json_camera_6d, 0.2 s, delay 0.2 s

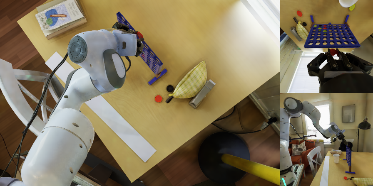R -7 -201 1025, 45 -26 85, -62 -78 9, 31. Camera 1266, 0 -12 -99
{"arm": {"position": [-0.007, -0.201, 1.025], "rotation": [-0.636, 0.574, 0.515, -0.625, -0.775, 0.093], "gripper": 0.031}}

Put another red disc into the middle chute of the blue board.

{"arm": {"position": [-0.009, -0.198, 1.034], "rotation": [-0.638, 0.574, 0.513, -0.625, -0.775, 0.091], "gripper": 0.018}}
